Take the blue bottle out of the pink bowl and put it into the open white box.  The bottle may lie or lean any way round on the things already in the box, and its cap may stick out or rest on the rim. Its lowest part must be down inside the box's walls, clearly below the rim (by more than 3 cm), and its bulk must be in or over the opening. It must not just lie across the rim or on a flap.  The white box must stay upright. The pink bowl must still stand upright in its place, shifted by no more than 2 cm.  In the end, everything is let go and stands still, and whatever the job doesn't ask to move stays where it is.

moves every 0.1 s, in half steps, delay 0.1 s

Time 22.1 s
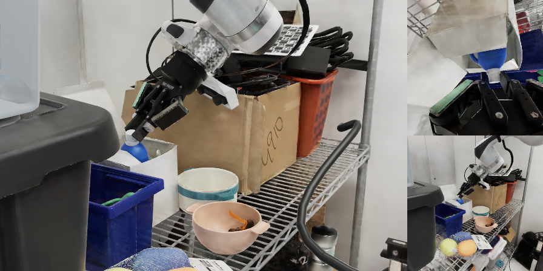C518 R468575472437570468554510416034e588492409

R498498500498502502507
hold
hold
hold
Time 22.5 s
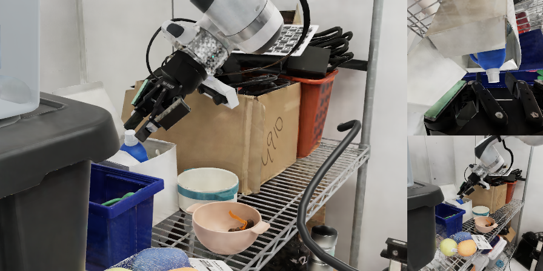C518 R468574472437570468554510416045e588492409

hold
hold
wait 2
R505490505502500500509
R511480509502500500509
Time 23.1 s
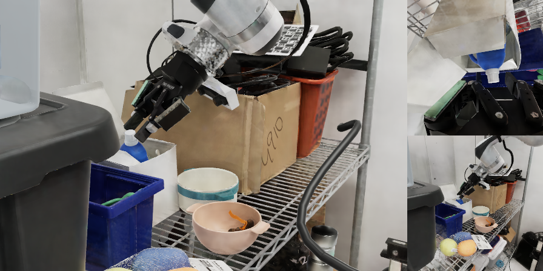C518 R468574471436570467553509416045e588492410

R523458513500500500524
R534440516500500498517
R545416515500498498531
R553400510500496496522
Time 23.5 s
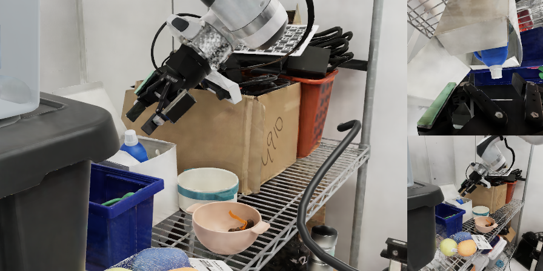C518 R470570475434569469551511415071e590491410

R552402502498494496514
R549410498498494496500
R536440488496496496500
R524468483496496496500
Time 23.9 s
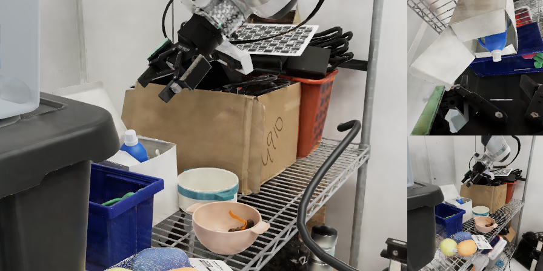C518 R475557479434569470551512415088e594484410

R516488480496496496500
R512494479496496496500
R512494481496496496500
R512490485
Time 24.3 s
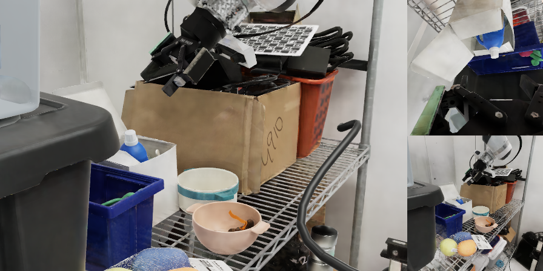C518 R476555478435570470552511415088e595481410

R511490489
R511492493
R508496497
R504500498
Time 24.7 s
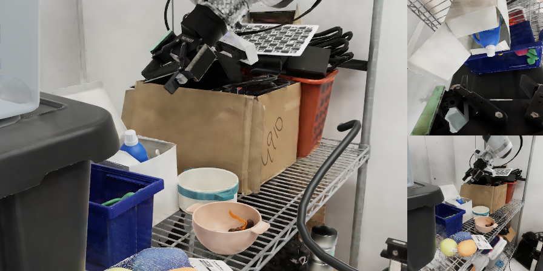C518 R477554477436570468553510416088e596480409

hold
hold
R496502502
R496500502
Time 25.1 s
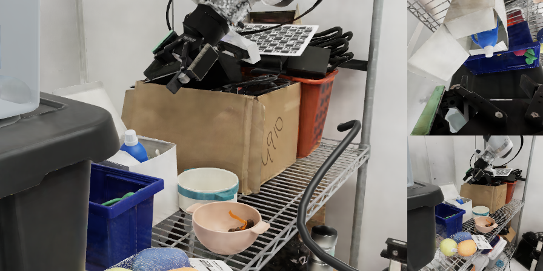C518 R478554476437570468553509416088e596479409

R496500502
R496500502
R496500502
R496500502
R498500504
R498500504
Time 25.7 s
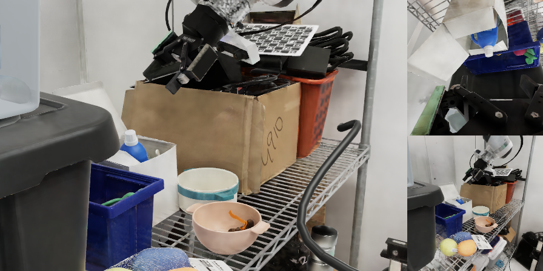C518 R478554476437570468553509416088e596479409

R497498506
R498498504
R498498504
hold
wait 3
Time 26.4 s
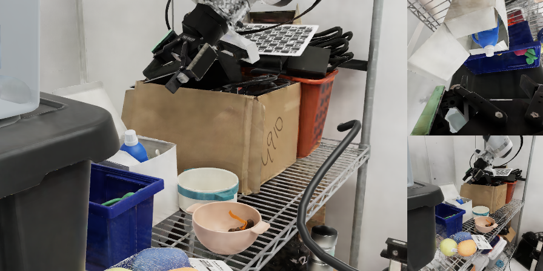C518 R478554476437570468553509416088e596479409

hold
hold
hold
hold
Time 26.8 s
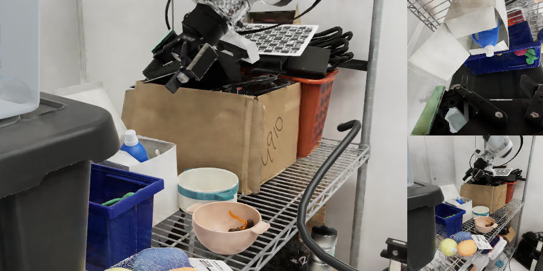C518 R478554476437570468553509416088e596479409

hold
hold
hold
hold
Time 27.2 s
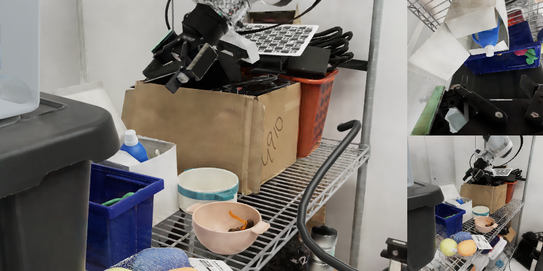C518 R478554476437570468553509416088e596479409

done
